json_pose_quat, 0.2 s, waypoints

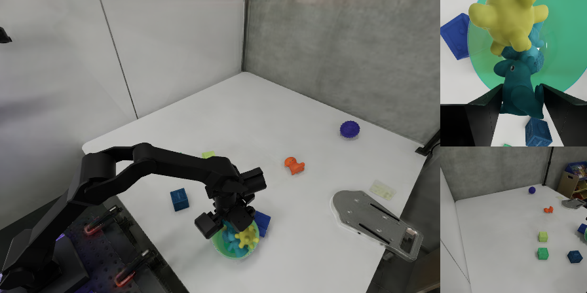R 434 -188 98, 10 4 -99, -99 7 -10, 47. Camera 178 -415 729, 52 51 -69, 71 -71 0
{"arm": {"position": [0.434, -0.188, 0.098], "rotation": [0.050, -0.681, 0.730, -0.020], "gripper": 0.047}}

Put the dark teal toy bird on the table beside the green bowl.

{"arm": {"position": [0.434, -0.184, 0.114], "rotation": [0.048, -0.681, 0.730, -0.024], "gripper": 0.042}}
